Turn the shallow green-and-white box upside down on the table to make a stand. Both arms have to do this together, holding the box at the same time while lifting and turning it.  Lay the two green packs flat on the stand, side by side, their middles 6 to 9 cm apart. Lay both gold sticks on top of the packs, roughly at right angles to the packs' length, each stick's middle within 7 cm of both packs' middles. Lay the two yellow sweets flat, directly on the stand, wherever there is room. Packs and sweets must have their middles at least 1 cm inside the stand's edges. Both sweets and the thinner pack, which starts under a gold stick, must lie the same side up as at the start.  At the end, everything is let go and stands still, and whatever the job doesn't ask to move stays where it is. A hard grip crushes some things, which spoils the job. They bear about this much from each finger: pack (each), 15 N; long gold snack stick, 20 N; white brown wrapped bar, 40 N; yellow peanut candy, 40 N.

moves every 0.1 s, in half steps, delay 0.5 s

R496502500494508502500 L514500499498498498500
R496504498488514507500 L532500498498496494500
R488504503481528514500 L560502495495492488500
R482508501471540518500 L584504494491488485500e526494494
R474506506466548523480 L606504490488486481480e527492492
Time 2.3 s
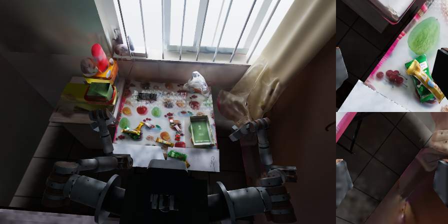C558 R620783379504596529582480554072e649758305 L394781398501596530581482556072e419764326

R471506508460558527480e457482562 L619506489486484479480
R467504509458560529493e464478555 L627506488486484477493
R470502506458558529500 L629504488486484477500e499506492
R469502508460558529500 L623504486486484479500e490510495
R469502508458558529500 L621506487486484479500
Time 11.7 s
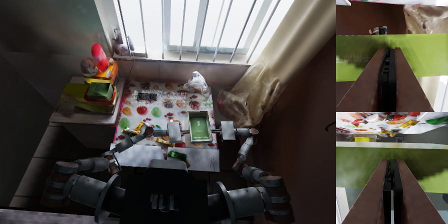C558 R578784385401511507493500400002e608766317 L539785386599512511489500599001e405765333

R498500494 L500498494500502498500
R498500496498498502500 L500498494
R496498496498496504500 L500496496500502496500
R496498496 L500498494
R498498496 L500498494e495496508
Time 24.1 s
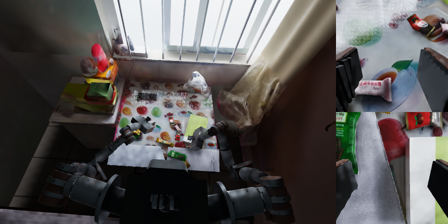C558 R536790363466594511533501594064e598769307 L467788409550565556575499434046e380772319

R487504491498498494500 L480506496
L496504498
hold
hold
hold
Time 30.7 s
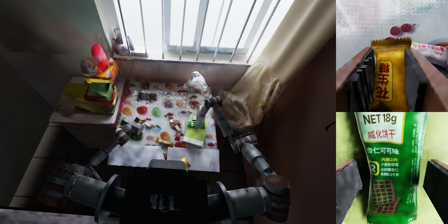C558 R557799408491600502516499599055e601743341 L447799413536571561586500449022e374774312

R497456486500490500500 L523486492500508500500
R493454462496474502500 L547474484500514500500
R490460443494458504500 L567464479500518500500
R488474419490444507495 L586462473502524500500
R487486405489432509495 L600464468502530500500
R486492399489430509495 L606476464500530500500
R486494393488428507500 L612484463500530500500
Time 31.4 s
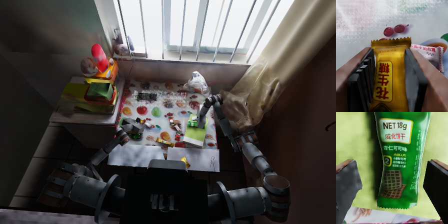C558 R557792404491600500508501600055e602742341 L451798411538571559584500446022e375773314

R486496395488428507500 L612494463500532500500
R486494397489428509500 L612496463500532500500
R486492397491428509500 L610498463500532500500
R486492393488428507500 L613498461500532500500e564482527
R484492391488426507500e502490506 L611498461500532500500e568478527
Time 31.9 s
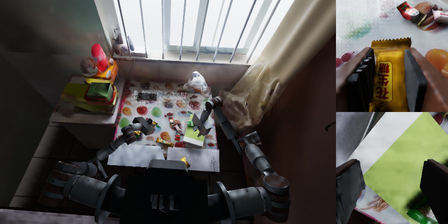C558 R553786380489598484450509586049e608744339 L476789403551571548568500427022e384771324

R484492393489426509500e501484510 L615496461500532498500
R488492393488426507500 L612496463502532500500
R486490395488426507500 L613496461500532500500
R485490405490434507500e473486510 L613498461500532500500
R486492419492444507500e477478518 L613498461500532500500
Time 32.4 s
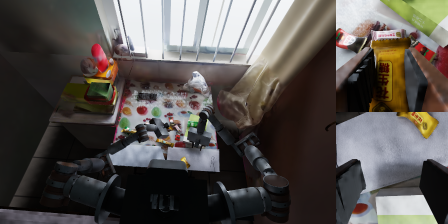C558 R549784351499595468406510532049e608747337 L506789392563572530543500410022e399765333

R494494446494460504500 L604506466500530500500e575436532
R495498466496476502500 L592514469500526500500e574436526
R497498484498488500500e499476518 L569520479500520500500
R498500496e510468525 L545532484500512502500
R502498504 L525528490500506500500
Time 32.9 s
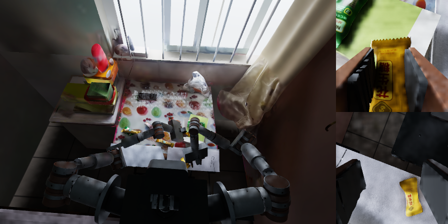C558 R545782324516591463406503467049e604744338 L536790382569572509513499401022e418755341

L508528497
L502518500e500492506
Re511476515 L500510498e497492510
Re511476517 L498504500
R504500504
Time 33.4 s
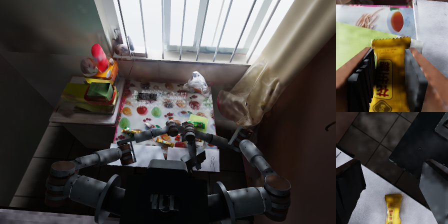C558 R544781317521591464413500451049e601740342 L555795375570571495494499400022e434743345

hold
hold
hold
hold
hold
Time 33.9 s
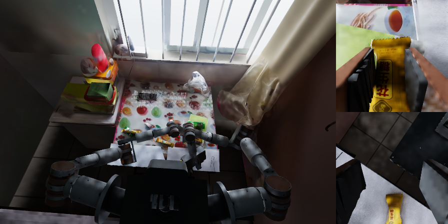C558 R544781317521591464413501451049e602737344 L557798375571571495493500400022e435742346

hold
hold
hold
L500500500500500500514
L500500500500500500511
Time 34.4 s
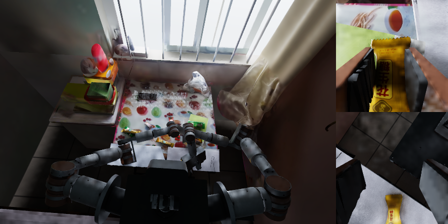C558 R544781317521591464413500451049e602737344 L557798375571571495493500400022e435742346

hold
hold
hold
hold
hold
L500492500
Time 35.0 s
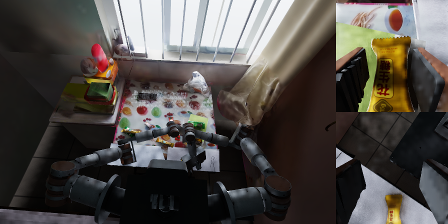C558 R544781317521591464413500451049e603737344 L556798375570571495493500400034e435742346

L498482500
L480472506500502502500
Re507484510 L464464507500502504500
Re507480512 L435470513503502508500
R502498504 L409476519503502512500
R493508513 L391486522503502514510
R484516523 L377494523503504514510
R469528544 L377498523503504514500e422524506
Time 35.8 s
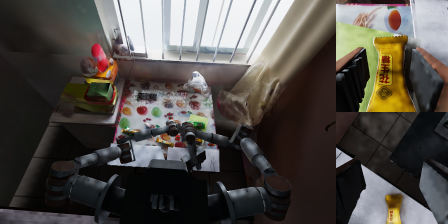C558 R544781317521591464413500451049e603736344 L553794375569572494492499400034e431742348

R457538564 L376500526503504514500e430526497
R455540568 L377500523501502514500
R453542570 L374502526501502514500
R466530553 L374500526503504514500
R477518534 L371500524503504516500
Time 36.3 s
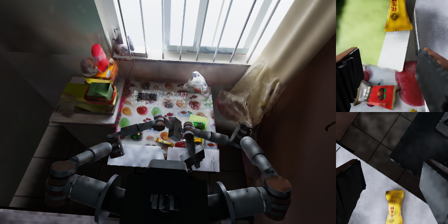C558 R542784321521591464413500451049e601734345 L526789380560580494490500401044e412743355

R489510519 L375502524503504516500e428498498
R496502506 L375500524503504514500e429500493
L377502522501502514500
L371504524501502516500
R500500504 L375504524503504514500
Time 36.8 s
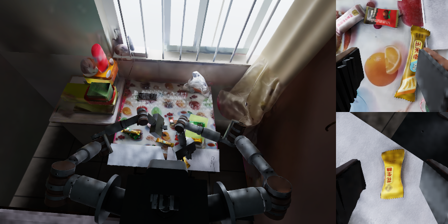C558 R532794337521591463413501451049e591732346 L492789386548588494486500401044e391745357

R500500504 L373508524503504514500
L387510521503502514500e443492484
L403512518501502512500e455498483
L435510511501502508500
L459506509
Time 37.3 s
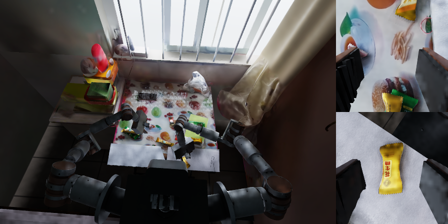C558 R531794338521591463413501451049e590731346 L459789392535593494482500402044e371742357

L480502504
L494500500
hold
hold
R500512498 L500512500
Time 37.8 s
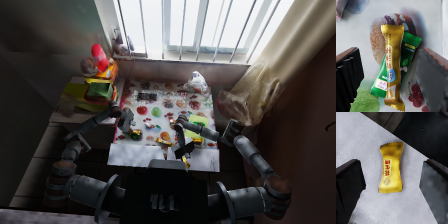C558 R530794338521591464413501451049e590731346 L434791396525597495479500402044e357739354

R502524496 L500526500
R504542494500502500495 L500544498500500502495
R505556490500502500495 L500558496500498502495
R507552489500502500495 L500552496498498500495
R505542492500500500495 L500544496498500500495
R504526494500500500495 L500526498500500500495
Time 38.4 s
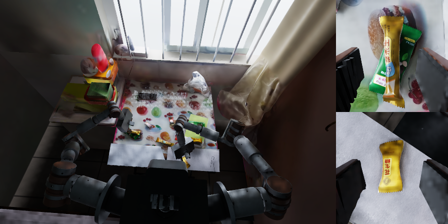C558 R530796338521591464413501451049e590731346 L432793397525597495479500402044e356739353

R502516496500500500495 L500516498500500500495
R500506498500500500495 L500506500500500500495
R500502498498500500495 L500502500500500500495
R500500500498500500495 L500500500500500500495
R500500500500500500495 L500500500500500500495
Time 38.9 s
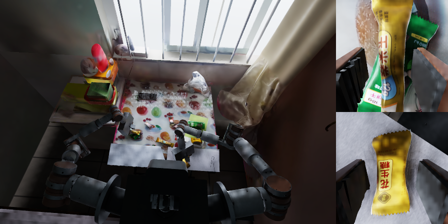C558 R531807337520591464412500452041e591736343 L432805396525597495480500402035e356744350

R500500500500500500495 L500500500500500500495
R500500500500500500495 L500500500500500500495
R500500500500500500495
R500500500500500500495
R500500500500500500495
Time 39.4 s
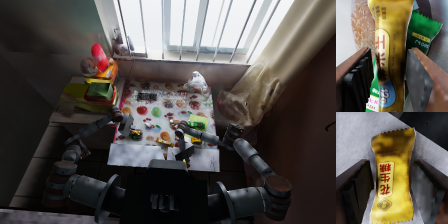C558 R532809336520591464412501452033e591737343 L432806396525597495480500402025e356744350

R500500500500500500495
R500500500500500500495
R500500500500500500495
R500500500500500500508
hold
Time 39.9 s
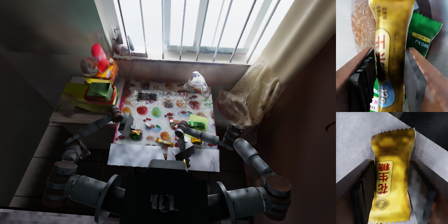C558 R532809336520591464412501452027e591737343 L432806396525597495480500402022e356744350

R500486500 L500486500500500500495
R500472500 L500472500500500500508
R500458500 L500458500
R500448502 L500446502
R500470502 L500468502e504498504
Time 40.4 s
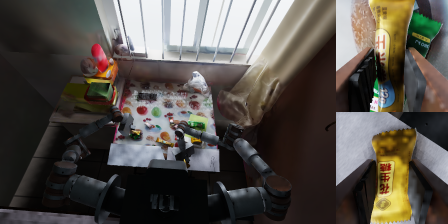C558 R532809336520591464412501452025e592737343 L432806396525597495480500402022e356744350

R500492502 L500490502e506506498
hold
hold
hold
R503490512500510500500 L509496491500504500500
